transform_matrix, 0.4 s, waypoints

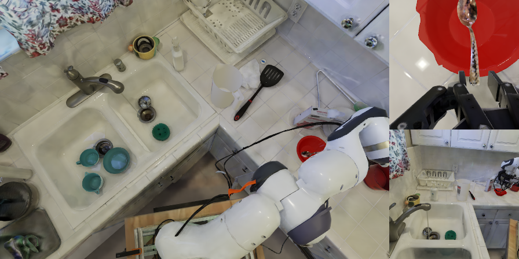R 268 -681 61, 4 20 -98, 98 -20 0, 34. Camera 198 -41 1003, 28 -5 -96, -15 -99 0
matrix: 0.198 0.979 0.041 0.268 0.958 -0.202 0.201 -0.681 0.205 -0.001 -0.979 0.061; gripper: 0.034

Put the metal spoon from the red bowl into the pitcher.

matrix: 0.189 0.981 0.039 0.268 0.960 -0.193 0.202 -0.681 0.205 0.000 -0.979 0.061; gripper: 0.000
